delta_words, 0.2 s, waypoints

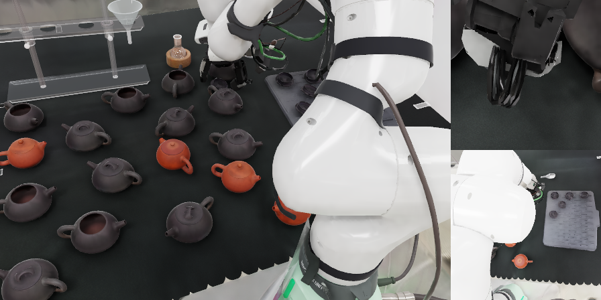R 8 690 987, -12 98 15, -98 -14 14, 68, tips -11 -86 261, -13 11 267, -38 -48 187, -55 -49 184, -73 -50 175. Camera 724, 2 70 71, 100 -4 0

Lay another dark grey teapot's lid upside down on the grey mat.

R down 12 tipaway 2 open 6t500500500i500500500
